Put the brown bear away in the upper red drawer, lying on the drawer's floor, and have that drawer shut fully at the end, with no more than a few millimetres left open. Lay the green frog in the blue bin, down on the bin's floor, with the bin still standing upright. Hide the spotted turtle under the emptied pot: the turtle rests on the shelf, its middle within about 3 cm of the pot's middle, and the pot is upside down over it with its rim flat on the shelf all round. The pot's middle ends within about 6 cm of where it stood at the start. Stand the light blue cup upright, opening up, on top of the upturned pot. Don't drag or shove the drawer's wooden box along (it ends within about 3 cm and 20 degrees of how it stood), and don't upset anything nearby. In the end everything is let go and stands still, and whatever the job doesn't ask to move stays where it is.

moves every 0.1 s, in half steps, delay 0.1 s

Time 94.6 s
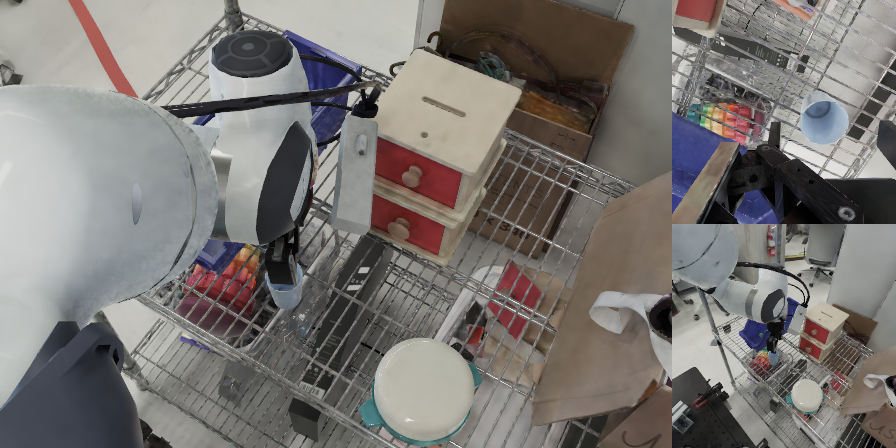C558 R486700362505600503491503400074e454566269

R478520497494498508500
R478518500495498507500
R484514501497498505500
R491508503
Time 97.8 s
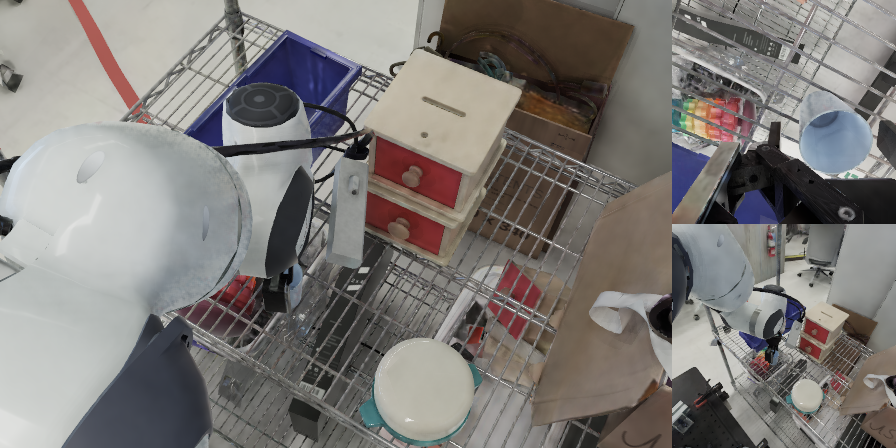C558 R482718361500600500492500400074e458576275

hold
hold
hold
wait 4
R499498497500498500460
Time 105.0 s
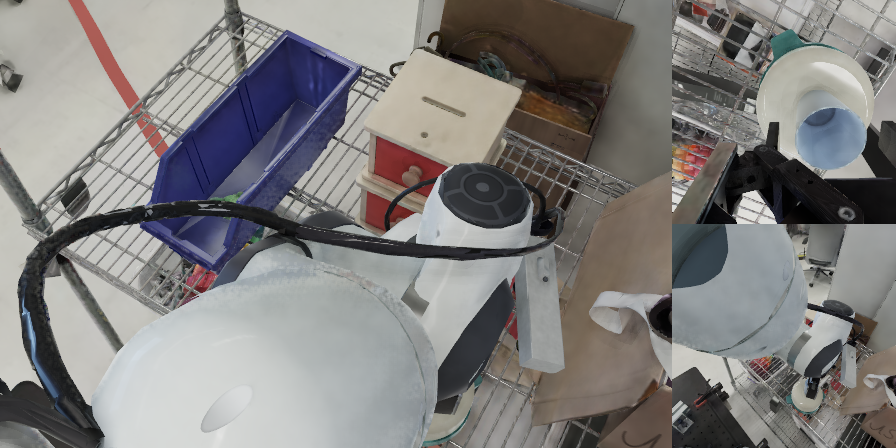C558 R527702325500600500492500400077e470564249

R502448501
R492420490
R483400476
R466400455
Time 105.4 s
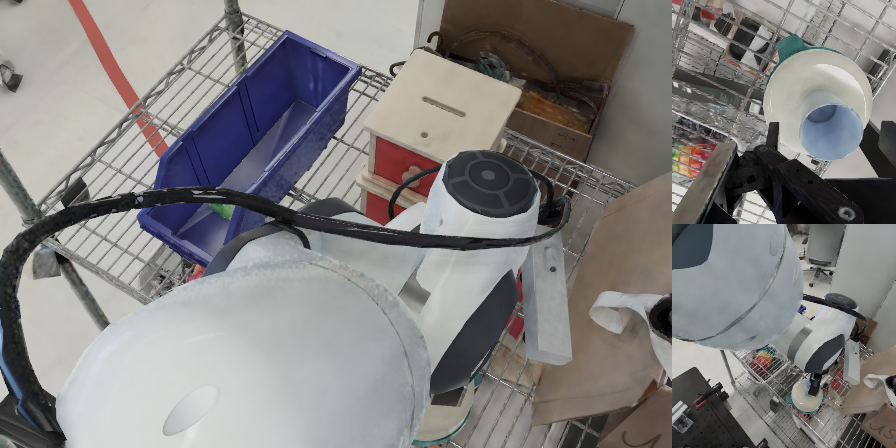C558 R528695326501600501492502400077e468561248

R457406439
R456428436
R461444440
R472466456
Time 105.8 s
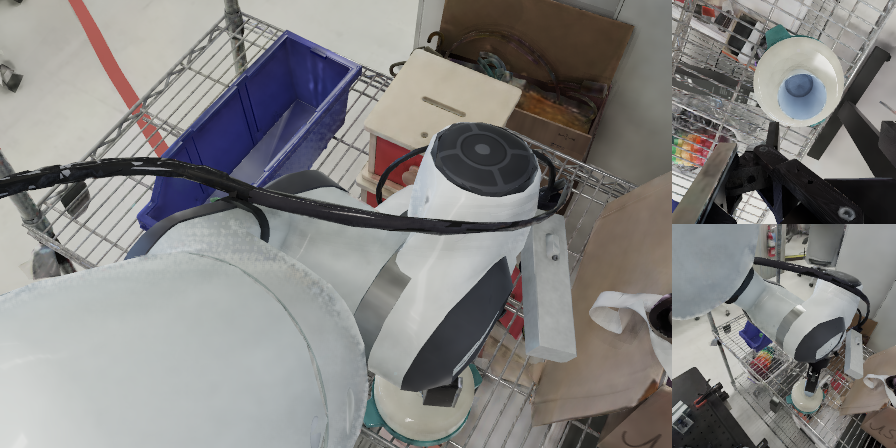C558 R523682320501600502492502400077e459553242

R480482472
R489494485
R492500490
R498500496
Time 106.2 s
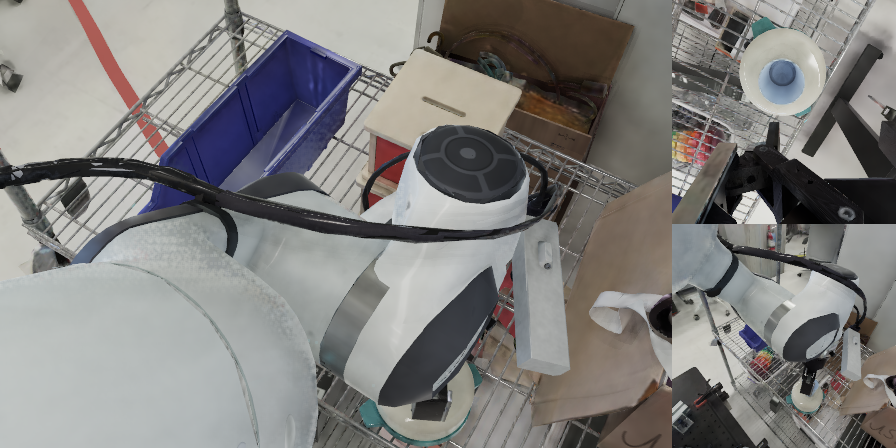C558 R521679316501600501492501400077e455549239

hold
hold
R502498504
R504498505
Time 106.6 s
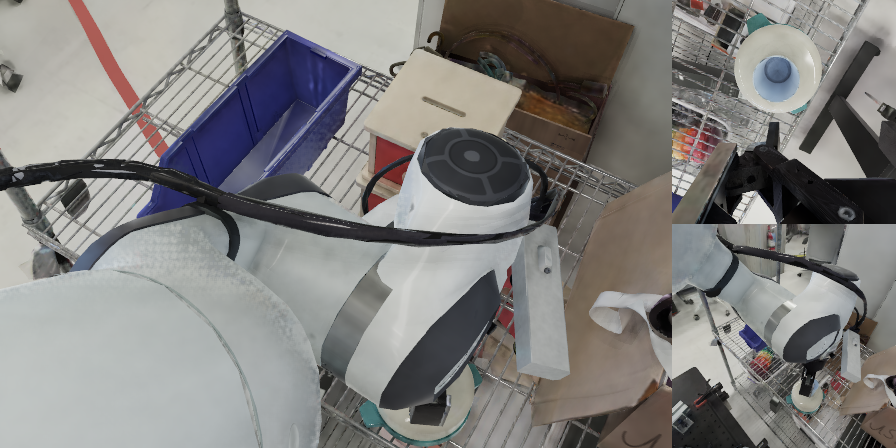C558 R520679315500600500492500400077e455549239

R504498505
R505498503
R505500503
R503500502
hold
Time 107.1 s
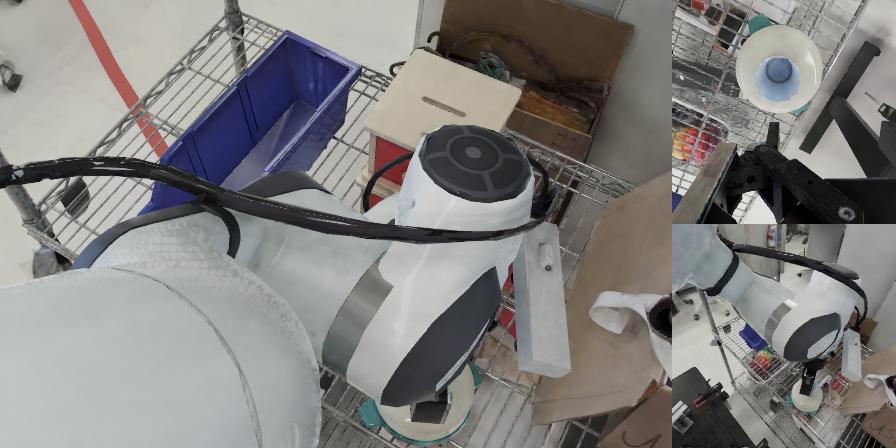C558 R520679315500600500492500400077e455549239

hold
R502504501
R502504501
R502504501
R502504501
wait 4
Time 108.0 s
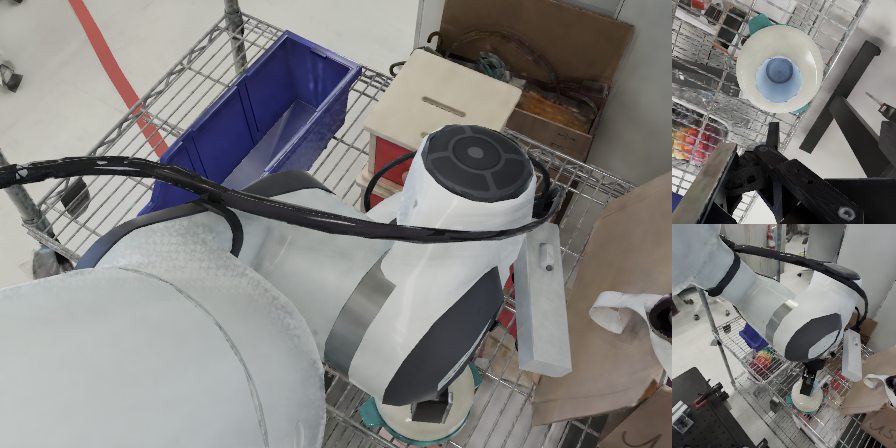C558 R520679316500600500492500400077e455549239

hold
hold
hold
hold
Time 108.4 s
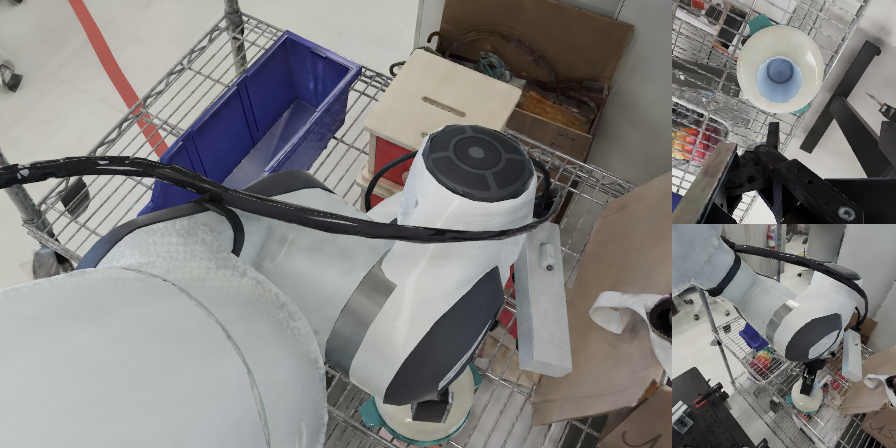C558 R521679316500600500492500400077e456549239

done
